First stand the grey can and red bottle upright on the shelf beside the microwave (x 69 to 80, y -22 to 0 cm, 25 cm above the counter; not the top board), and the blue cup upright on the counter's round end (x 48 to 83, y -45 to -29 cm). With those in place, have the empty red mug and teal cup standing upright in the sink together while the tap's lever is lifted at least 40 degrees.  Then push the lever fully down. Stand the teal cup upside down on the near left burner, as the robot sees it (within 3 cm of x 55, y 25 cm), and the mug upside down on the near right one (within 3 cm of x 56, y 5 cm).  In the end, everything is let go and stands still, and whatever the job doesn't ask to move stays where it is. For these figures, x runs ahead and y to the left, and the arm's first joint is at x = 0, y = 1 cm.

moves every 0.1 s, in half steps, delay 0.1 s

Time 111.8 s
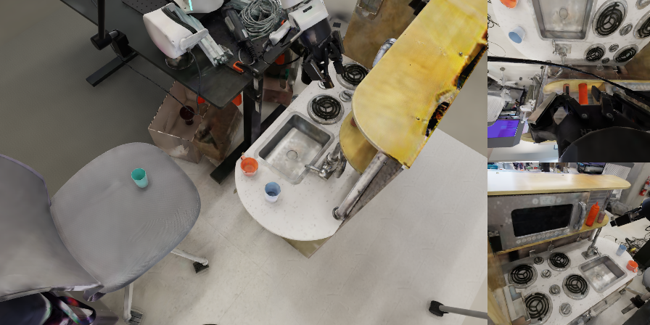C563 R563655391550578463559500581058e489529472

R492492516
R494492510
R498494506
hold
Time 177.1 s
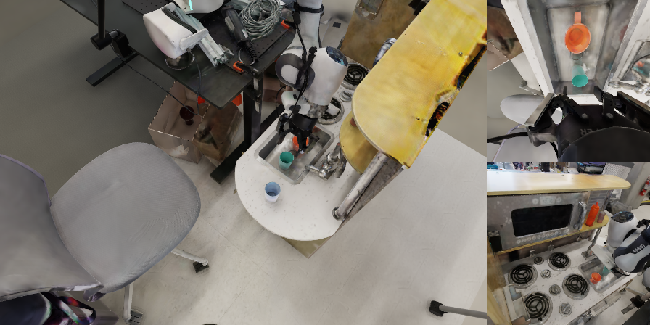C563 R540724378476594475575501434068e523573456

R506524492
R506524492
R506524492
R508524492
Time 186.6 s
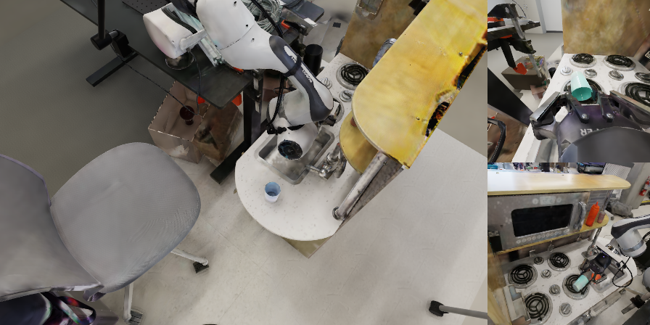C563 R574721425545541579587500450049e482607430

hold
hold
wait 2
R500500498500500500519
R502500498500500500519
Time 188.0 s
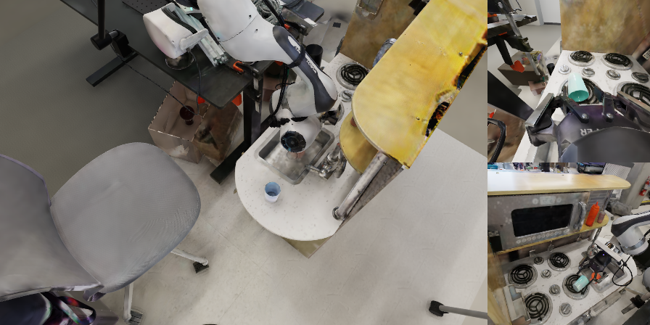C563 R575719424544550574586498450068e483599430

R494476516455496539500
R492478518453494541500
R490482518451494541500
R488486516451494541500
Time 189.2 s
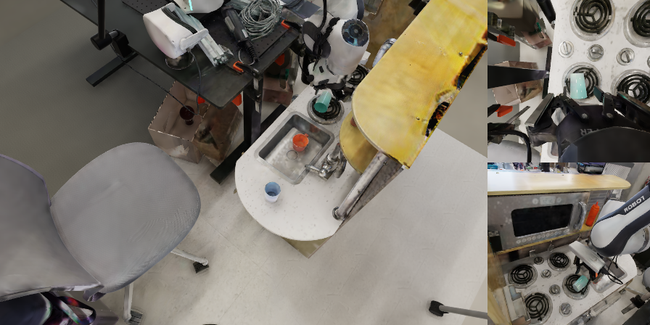C563 R575714426505598520586506450068e512560455

R506490516446494521500
R508492518448494521500
R510494520450494519500
R510496518452494517500
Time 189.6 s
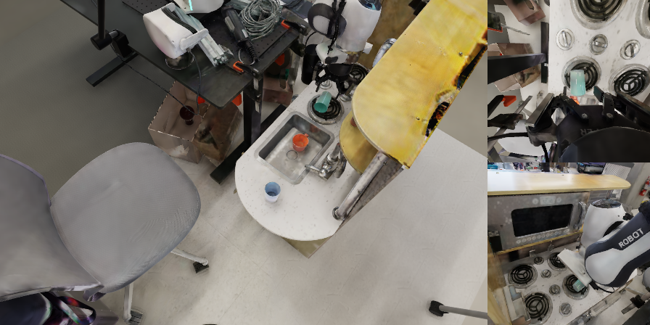C563 R575712427493600494586503449068e525556473

R508502514466494511500
R506510510480494506500
R504520504490494502500
R500524496494494502500
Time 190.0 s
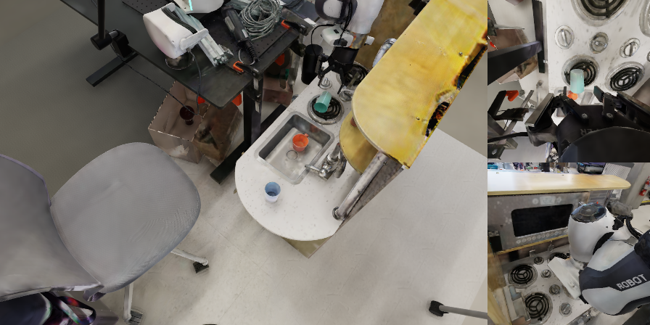C563 R576709429487597477586500449068e532555488

R500524496496494502500
R504526504498492502500
R508524508498494500500
R510518508
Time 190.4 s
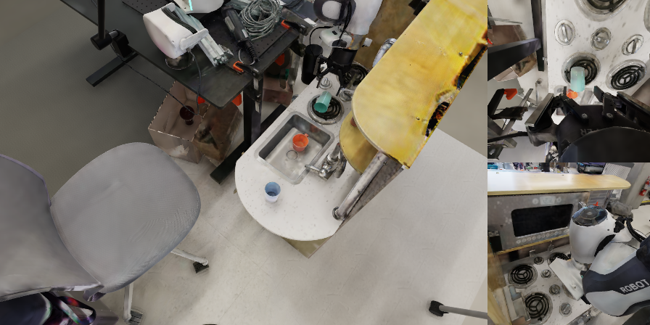C563 R575710428487596475587499450068e532556488

R510510506
R510502502
R510498498
R506496496
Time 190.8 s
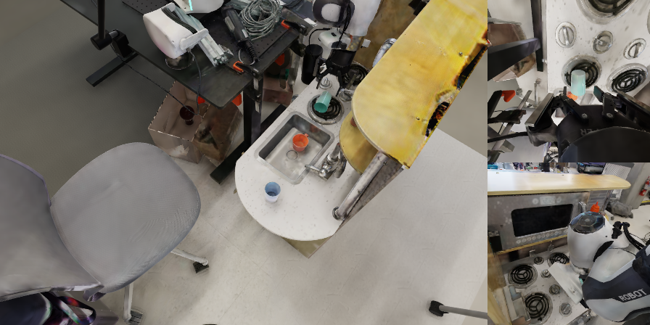C563 R576712429488596475588499452068e533557488

hold
hold
R494500500
R494500500
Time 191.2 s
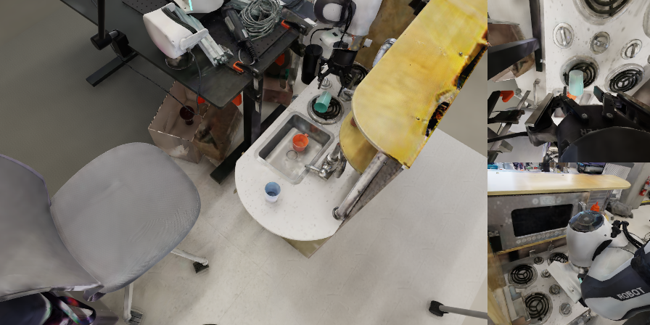C563 R577712429488596475588498452068e533557488

R494500500
R496500500
R496500500
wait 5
R500504502502498500500
R500510504
R498516504502496500500
R498520502500494500500
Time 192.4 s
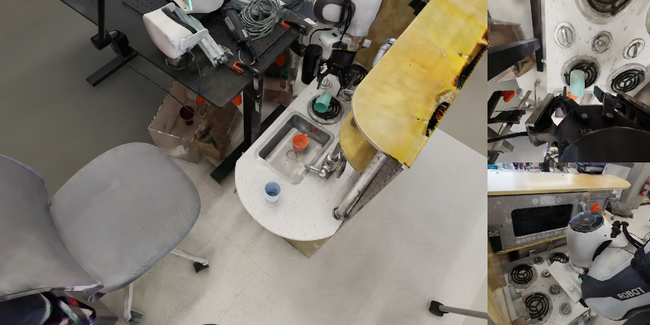C563 R576712429487596475587499451068e533558488

R500524502500492500500
R502524500500492500500
R506526500500492498500
R508526498500490496500
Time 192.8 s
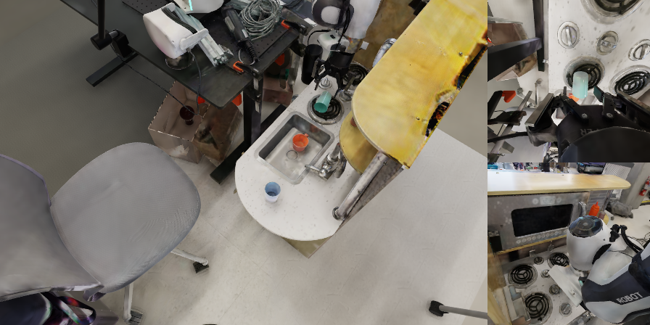C563 R574715430486596476588501452068e534559487

R508520498498490496500
R508520496498492496500
R510520494500494496500
R510522494498494496500
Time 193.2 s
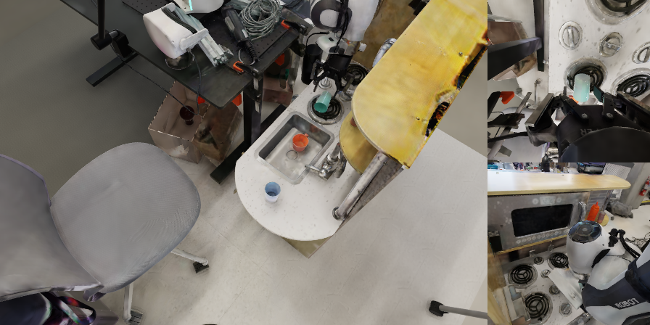C563 R574718430486596475589501454068e535561487

R510524494500494496500
R510526494500494496500
R510528494500494496500
R510528494500494494500
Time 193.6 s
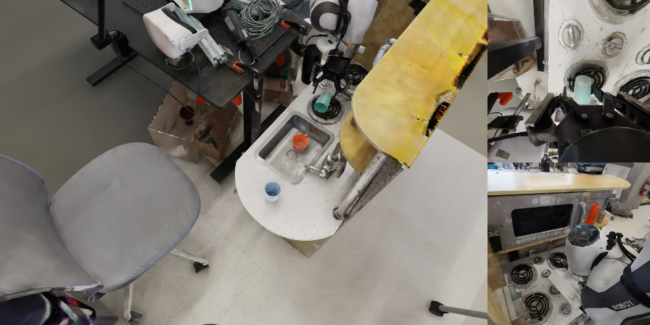C563 R574720430486596475589501454068e536563487

R510526494500496494500
R510520496500496494500
R512514496500496496500
R512508496500496496500
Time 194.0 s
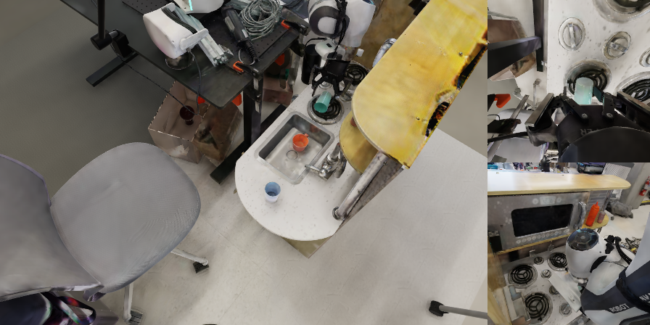C563 R574723430486596475589501455068e537565486

R512506496500496496500
R510506496
R508506498
R508506498
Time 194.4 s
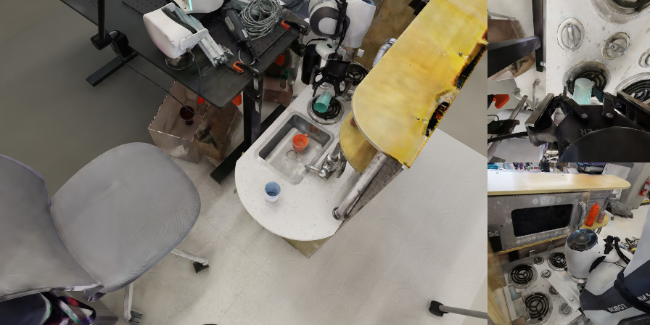C563 R575723430487596475589501455068e537566486

R504504498
hold
hold
hold
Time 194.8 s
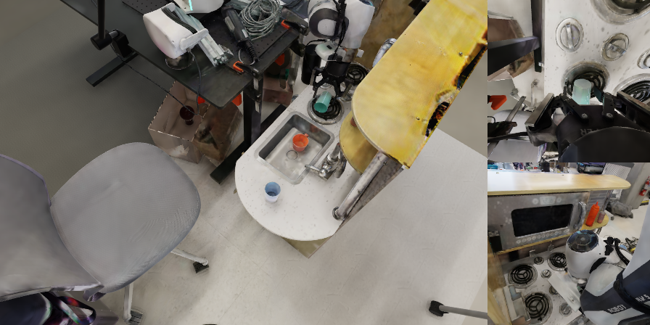C563 R575724430488596475590500456068e538567486

hold
hold
hold
R500498502500502500460
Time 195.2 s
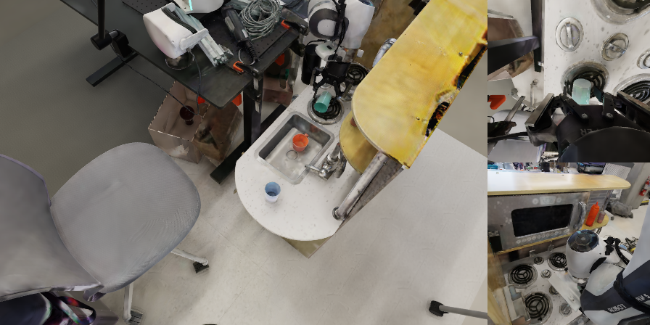C563 R575724429488596475590500457068e538567486

R500498502500502500460
R500498502500502500460
R500498502500500500460
R500498502500500500460
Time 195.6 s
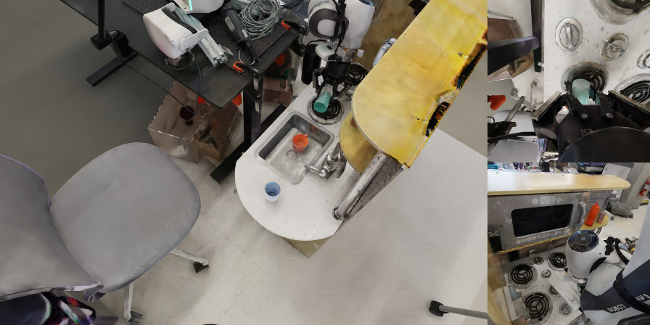C563 R575724429488596475590500456044e538567486

R500498502500500500460
R500498502500500500460
R500498502500500500460
hold
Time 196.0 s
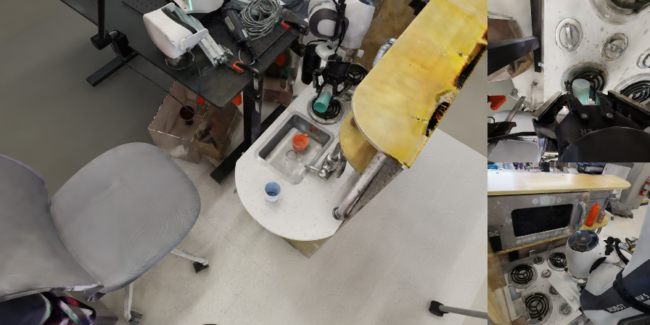C563 R575724429488596475590499456043e537566486

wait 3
R500486502504502496490
R500474502510504494490
R502460506520506490490
R502446508528510486490
R506444516536512485490
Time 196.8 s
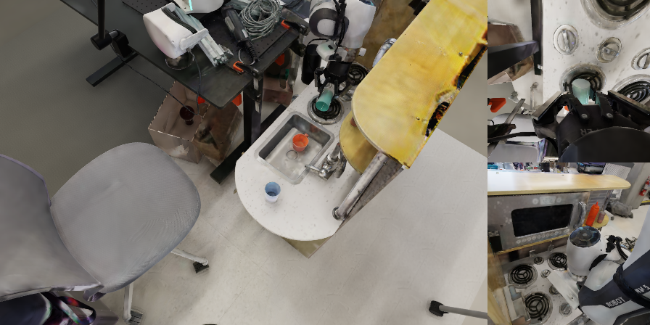C563 R578722431492598480589498455043e535565482

R508448524542516483490
R515458536544516483490
R521470544546516483490
R525480548546516483490
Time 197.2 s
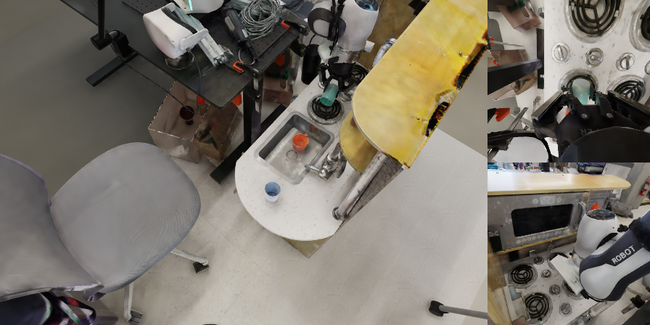C563 R581717433501600500585499448043e525559468

R531486551548516483490
R535488545546516481490
R541494541546516479490
R543502539546516477490
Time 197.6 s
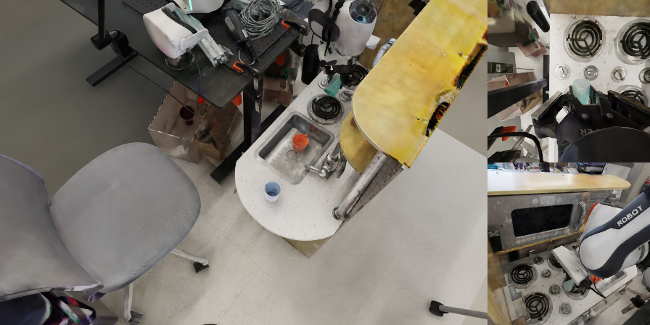C563 R586713441513597522581503441043e514560456

R545506539544516475490
R545506537545516471490
R547506537543516469490
R547504537543516467490
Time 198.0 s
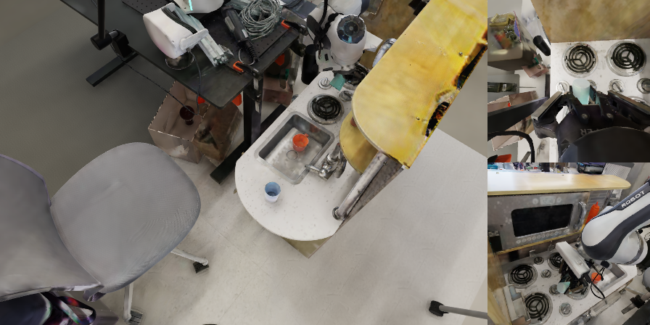C563 R592711448528587540577505436043e505566446

R547502535541516465490
R549502535541518463490
R549500535539518461490
R551500533537520459490
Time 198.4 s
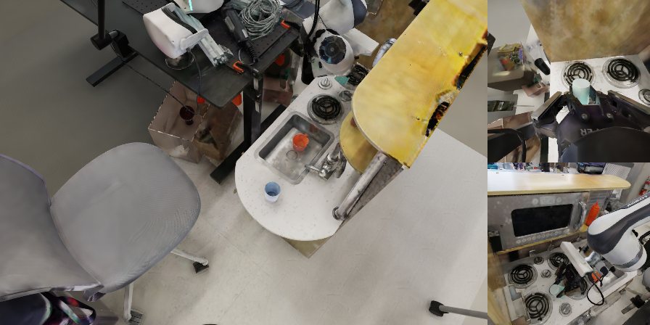C563 R598710454545572552573504432043e494577436

R551502531535520457490
R554502527533522457490
R554502527533522457490
R556502527533524457490
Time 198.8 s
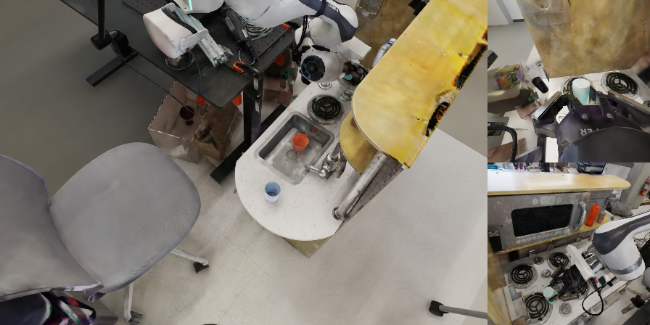C563 R603709460561552559569502427043e482594430

R556504525533524457490
R544506517525518468490
R536516509518514476490e484590514
R528520504514510484490e504558512
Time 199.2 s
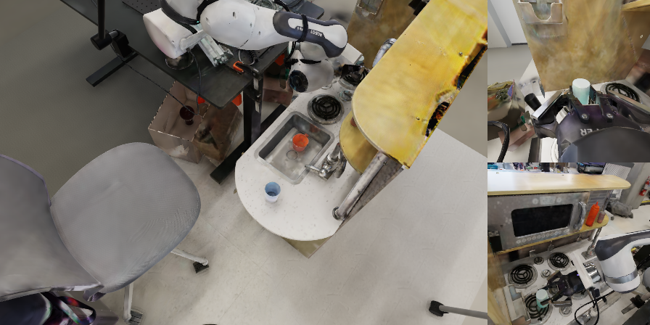C563 R608709464574532558562499422043e473612429

R522522502510506488490
R518520502508502492490
R516522502508502494490
R514522506508500494490e530512507
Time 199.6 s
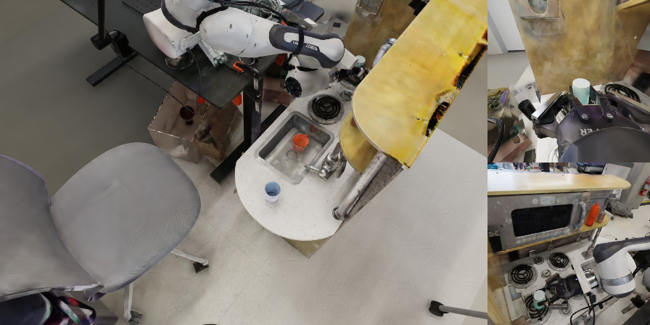C563 R610711464579525556558498419043e472619431

R514524508508500494490e536506507
R510526508506500496490
R506524506
R502518504e524496502
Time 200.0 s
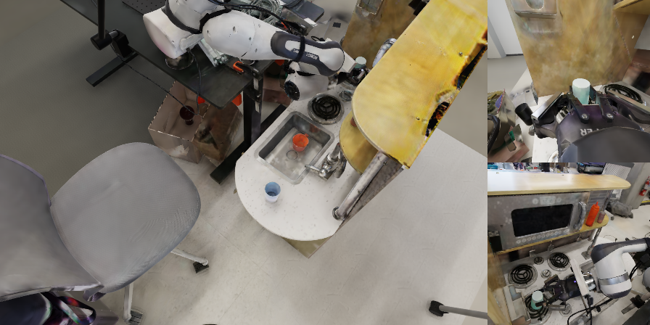C563 R612713465581521555557499418043e475621432

R500514504e520496500
R498512504
R496512504504494502490
R496512506504494502490
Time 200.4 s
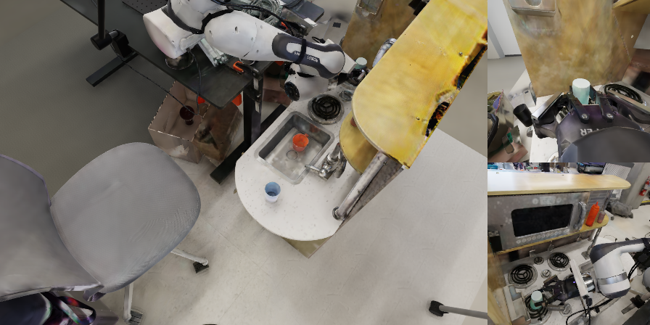C563 R613714465581520555556498417043e476621432

R496510504502496502490
R496508502
R498502502
hold
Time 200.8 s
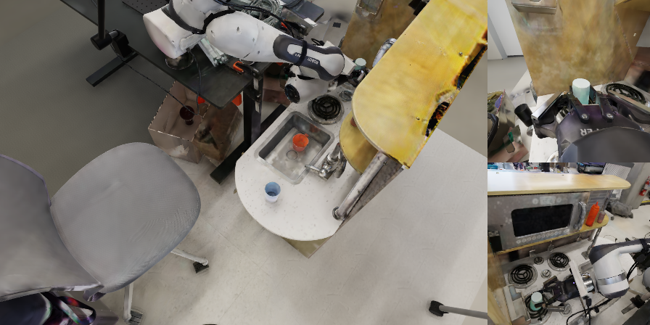C563 R613715465581519556557499418043e477621432

hold
hold
hold
hold
